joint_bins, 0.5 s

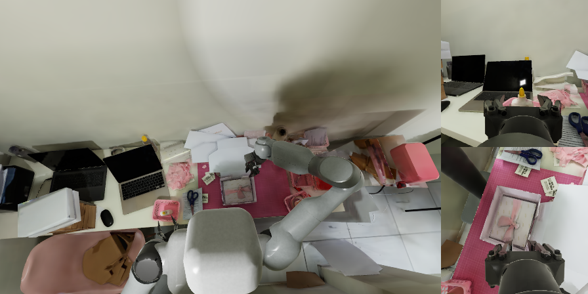R joints 68 47 -125 107 46 -11 -53, 368 -211 193, -17 16 -97, 94 33 -10, 36. L joints 121 -57 -2 -110 9 -38 -69, 163 290 123, 93 36 -10, 36 -93 -3, 78. Camera 69 -42 1364, 38 -2 -92, -8 -100 -1

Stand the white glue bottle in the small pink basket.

128 128 128 128 128 128 128 103 153 129 118 101 137 135 129 223
